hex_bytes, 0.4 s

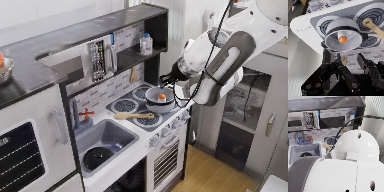R 85 531 905, -35 75 56, -85 0 -53, 44. Camera 737, 0 54 84, 100 1 0

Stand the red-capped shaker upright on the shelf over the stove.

7C17C98627F57BC80D7C3
